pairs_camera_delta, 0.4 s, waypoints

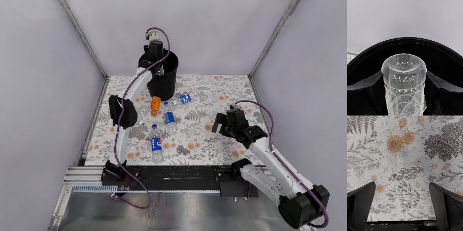R 256 77 792, -4 -14 99, 96 28 8, 88. L -110 -362 878, -16 -69 70, 98 -19 4, 52. Camera 855, -1 -51 -86

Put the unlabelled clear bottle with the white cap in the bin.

R: position x=+0 y=+0 z=+0 | L: position x=+12 y=+15 z=+44 rotation rx=-4.1 ry=-3.1 rz=+3.6 grip=+32
